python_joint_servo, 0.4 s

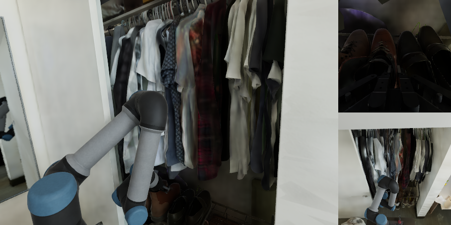R joints -207 -36 144 -234 -71 -24, 491 -7 -91, 64 4 -77, 6 -100 0, 8. Camera -138 -540 494, 79 59 -18, 59 -81 -6
arm.servo_j([-3.608, -0.622, 2.505, -4.085, -1.242, -0.422])
arm.gripper.move(0.008)

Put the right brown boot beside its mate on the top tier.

arm.servo_j([-3.610, -0.627, 2.512, -4.086, -1.240, -0.424])
arm.gripper.move(0.031)
